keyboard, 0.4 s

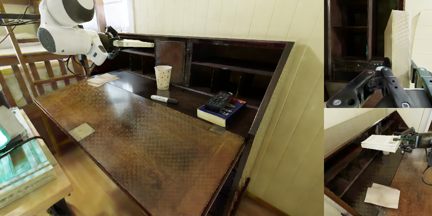R -199 82 820, 43 12 89, 7 -99 10, 25. Camera 299, 0 47 88, 100 0 0

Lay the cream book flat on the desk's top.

> d54 r47 s16 i3 l3 x25
